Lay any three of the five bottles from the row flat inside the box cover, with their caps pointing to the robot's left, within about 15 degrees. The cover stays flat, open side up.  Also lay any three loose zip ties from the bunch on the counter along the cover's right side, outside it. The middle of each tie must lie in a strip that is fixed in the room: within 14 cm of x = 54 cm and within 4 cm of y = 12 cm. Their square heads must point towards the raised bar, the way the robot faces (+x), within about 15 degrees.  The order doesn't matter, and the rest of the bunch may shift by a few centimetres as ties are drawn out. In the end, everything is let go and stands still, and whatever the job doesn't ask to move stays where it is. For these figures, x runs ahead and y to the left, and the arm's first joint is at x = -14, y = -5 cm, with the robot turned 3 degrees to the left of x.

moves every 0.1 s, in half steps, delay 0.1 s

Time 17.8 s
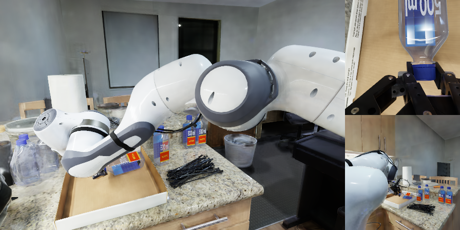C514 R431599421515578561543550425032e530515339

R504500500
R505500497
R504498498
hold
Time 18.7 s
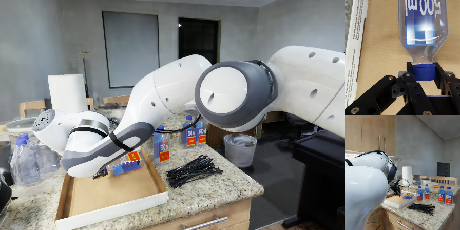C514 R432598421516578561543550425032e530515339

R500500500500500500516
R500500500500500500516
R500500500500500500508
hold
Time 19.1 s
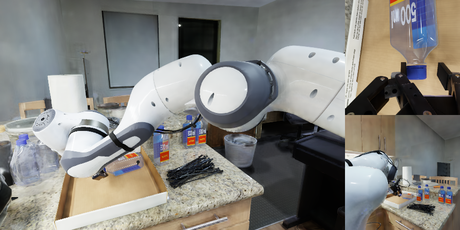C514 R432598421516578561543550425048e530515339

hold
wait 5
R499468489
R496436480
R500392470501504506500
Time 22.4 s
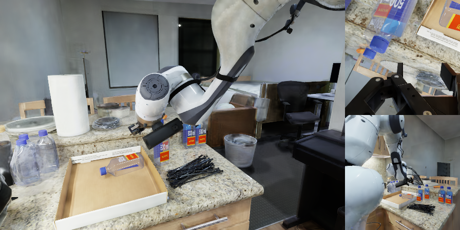C514 R474559435480556581416533456057e566460332

R582492484497522540500
R572494482496518534500
R558500478493512522500
R553502476495510516500
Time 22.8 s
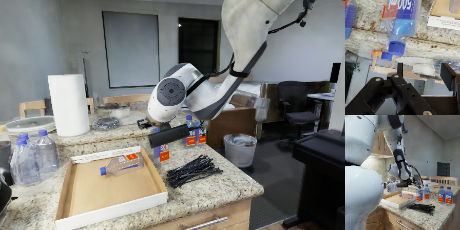C514 R481556437478550584407515467057e570458330

R550504478494510514500
R550504480497510515500
R551504482496510514500
R552504483498510513500
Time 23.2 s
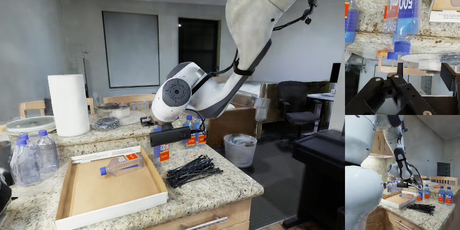C514 R484555437478548585405507471057e571457329

R552504483498510513500
R549504481498508510500
R543506479497504506500
R540508477
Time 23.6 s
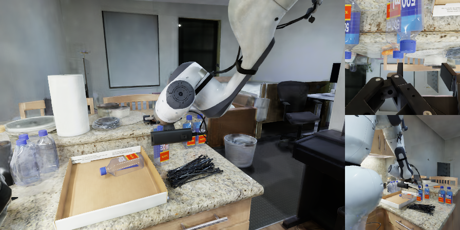C514 R486554438478546586403501475057e572456328

R535510477
R534512475
R532512476
R532512476
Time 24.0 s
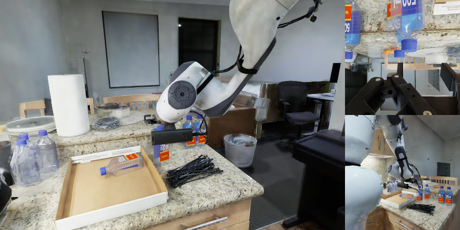C514 R487554438478545586403500476057e572456327

R529510478
R520508482
R509504486
R500504491
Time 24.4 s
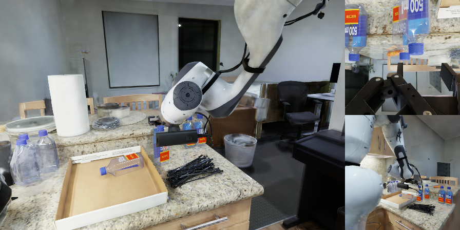C514 R491555436479546586403500476057e574454326

R495504496
R494504501
R495504503
R496502505
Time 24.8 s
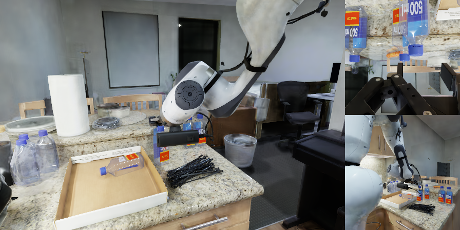C514 R492555434478547586403500476057e575454325

R496502505
R496502505
R496502505
R496502505
R496502505
R496502505
R496502505
R496502505
R496502502
hold
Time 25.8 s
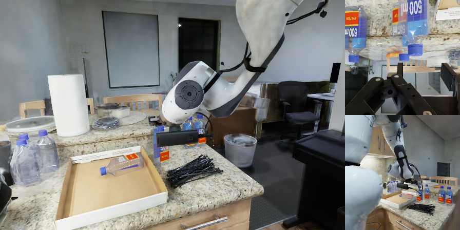C514 R491555435478547585403499476057e574454325

hold
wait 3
R495510516
R491520534
R484534556
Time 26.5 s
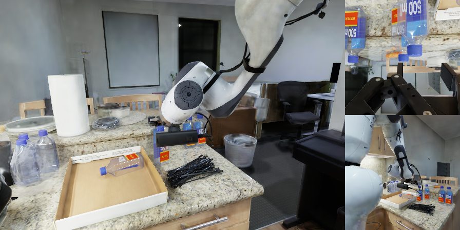C514 R491555436478547585403499475057e574455327

R481542567
R479544568
R483534550
R484526542
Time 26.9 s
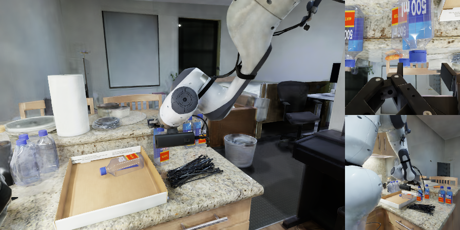C514 R489560443479547586403500476057e571459333

R486518537
R487514534
R489514531
R492514527
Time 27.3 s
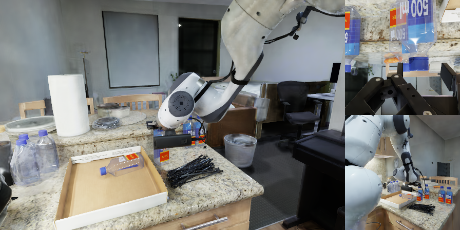C514 R487563448478547585403499476057e569463337

R493512524
R493510522
R493510522
R494510519
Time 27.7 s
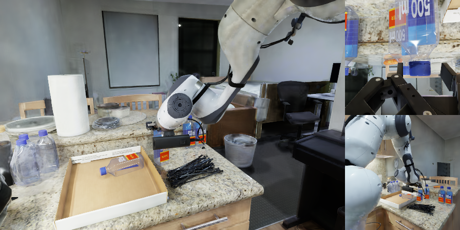C514 R487565452478547585403499476057e568465340

R496506514
R497504511
R499502507
R500500504
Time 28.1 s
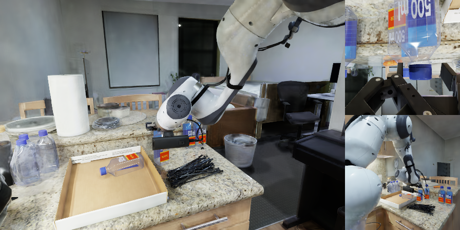C514 R486566453478547585403498476057e568466341

hold
hold
R499498503501500497460
R498500501501500497460
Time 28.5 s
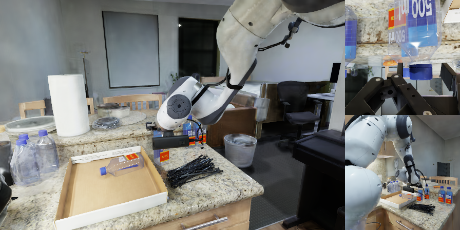C514 R486566454478547585403499476055e568466342

R497500499501500497460
R497502499499500498460
R499500498500500500467
R500500500500502500468
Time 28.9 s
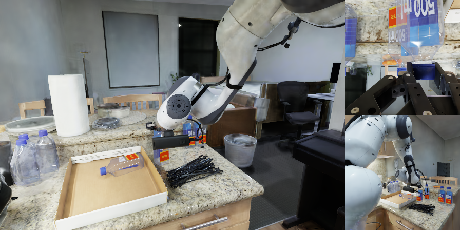C514 R486566454478547585403500475032e567466342

R500500500500502500468
R502500499
hold
hold
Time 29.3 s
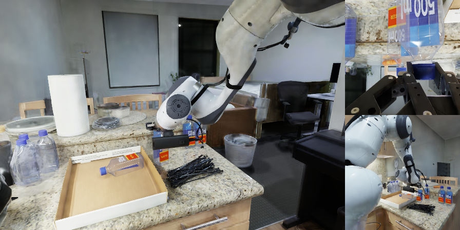C514 R486566454478547585403500475032e567466341

hold
R503470489498498496490
R507440478499496494490
R499412460495488482490
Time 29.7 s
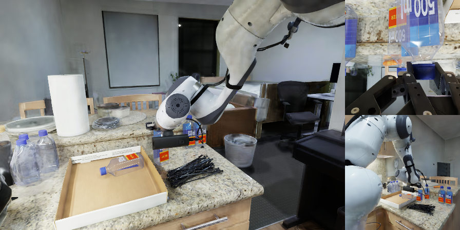C514 R486565454479548585403501476032e567466341

R495392444495482473490
R488414434495476464490
R485444429494472458490
R479486432492472455490
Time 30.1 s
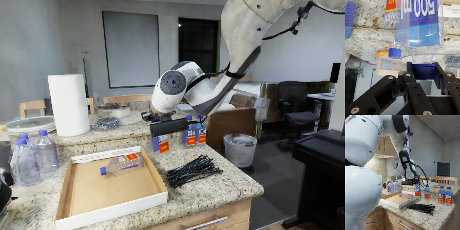C514 R482553449478553582406512467032e569461336

R477512435489472454490
R472526440489470454490
R468530444491470453490
R466532448491470453490
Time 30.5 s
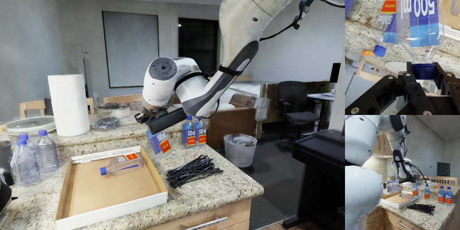C514 R476553440479562575417530452032e569460333

R465534451491472453490
R462534454492474452490
R460532460492474452490
R457530462492472452490
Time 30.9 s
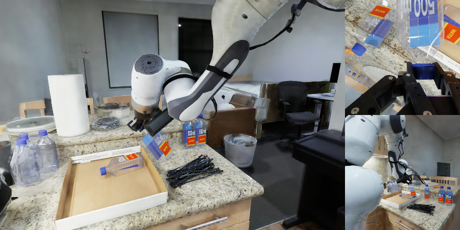C514 R469558432483571568434544438032e567461333

R456530464492472452490
R456530464492472452490
R454532465492474452490
R454532465492474452490
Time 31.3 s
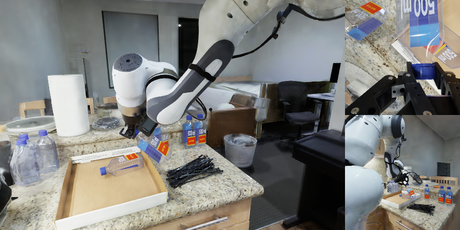C514 R463563426490577563457553427032e562464334

R453530466492474452490
R453530466492474452490
R453528466491474453490
R453528466491474453490
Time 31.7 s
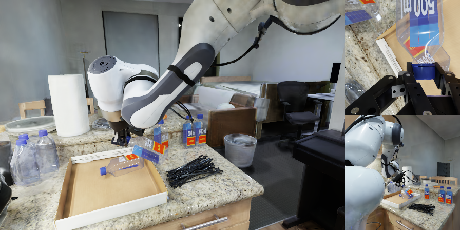C514 R455568419499581559482558420032e556469336

R452526469491476453490
R452526469491476453490
R449528468491476453490
R449534468491476453490
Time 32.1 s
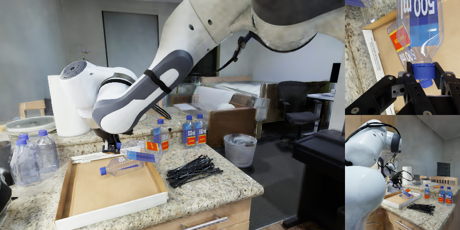C514 R449572413510583556507555417032e548477337

R449540468491476453490
R455558474492480459490
R460572480492484464490
R469574489493488470490
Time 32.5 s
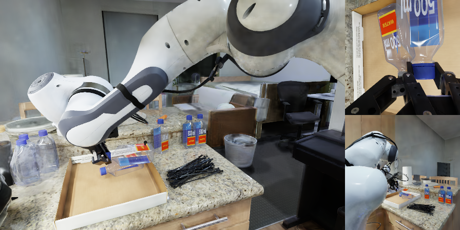C514 R441580406520582554531547417032e538488336

R481568503499494480490
R490554512501500488490
R498538517503502494490
R501522520504504495490
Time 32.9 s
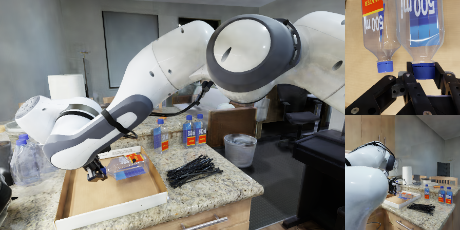C514 R438593403525582552540540418032e532500335

R501510520507504496490
R500504516508504498490
R500502513508502498490
R500502513508502498490
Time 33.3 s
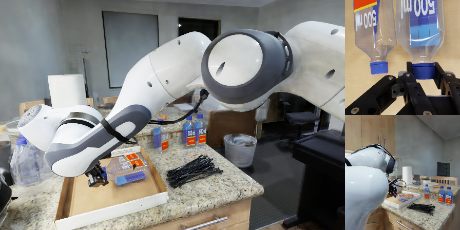C514 R438598404526582551540539417032e530504336

R499502514508502498490
R498504517508502498490
R498500517509502500490
R498494517509502500490
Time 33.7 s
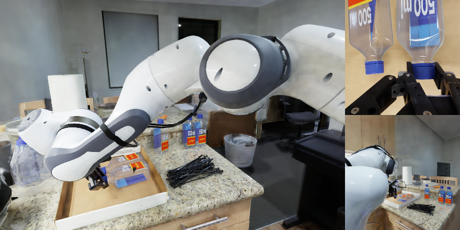C514 R438600403526582551541538417032e530506335

R498488517507502501490
R498486517507502501490
R498486517507502501490
R498486517507502501490
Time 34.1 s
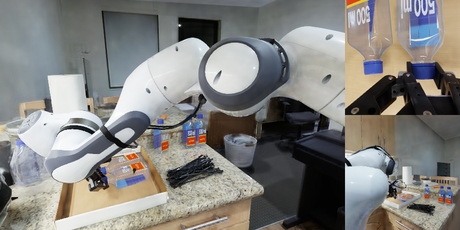C514 R438601403526582551541538417032e529507335

R500488513507504501490
R502492508504504500490
R504496503
R504498500
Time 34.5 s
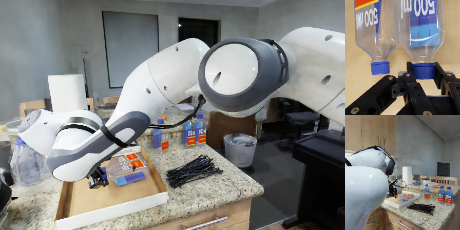C514 R438599405526581553541541418032e529507335

R504500498
hold
hold
hold
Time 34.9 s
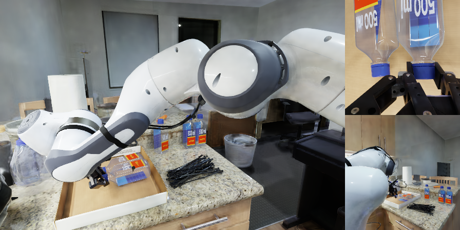C514 R438599405527580553540541418032e529507335

hold
hold
hold
R500500500500500500516
R500500500500500500516
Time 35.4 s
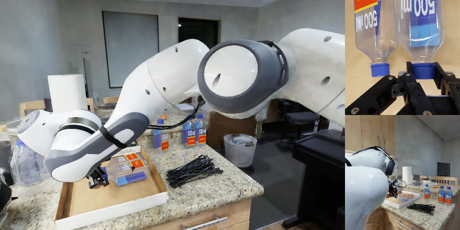C514 R438599405527580553540541418032e529507335

R500500500500500500516
R499500498500500500508
hold
hold
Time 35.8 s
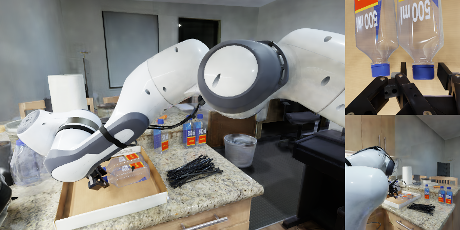C514 R438599405527580553540541418048e529507335

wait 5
R496468493
R492436486
R494392480500502504500
R497358477500504509500
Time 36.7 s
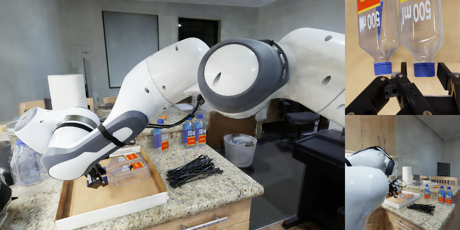C514 R437596405527580554539542418048e529506335

R520366496502512521500
R544392515501518531500
R570434533500524538509
R581466545501524545509
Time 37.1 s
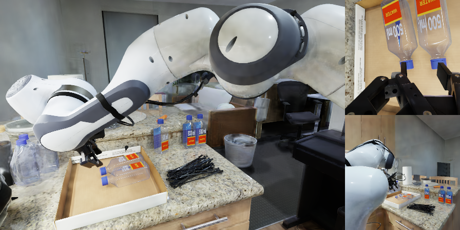C514 R436577407522580555529549418049e533495334

R588482546500526547507
R589486539500526547500
R589482534502526546500
R588478533502526546500
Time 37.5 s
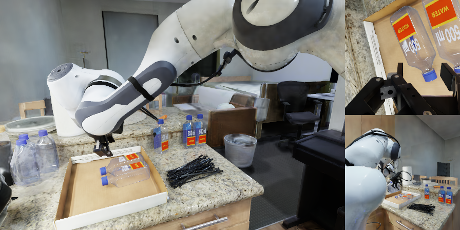C514 R443573417510583555504555417057e544483339

R587476535505526547500
R588474537505526547500
R589474539507526546500
R589476539507526546500
